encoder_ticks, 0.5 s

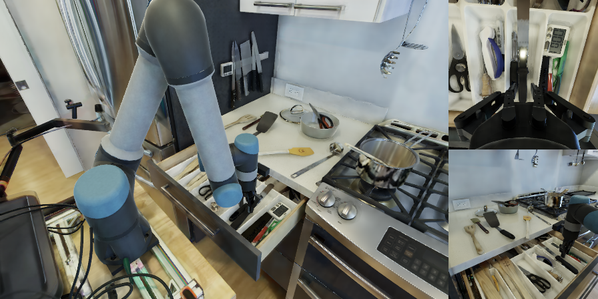R joints -211 -59 138 -169 -90 -36, 410 -90 -74, 1 0 -100, 8 -100 0, 34. Camera -68 -505 632, 55 60 -58, 72 -69 -3
-355,1382,3613,121,1027,1642,34

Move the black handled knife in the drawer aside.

-352,1388,3618,114,1024,1639,34
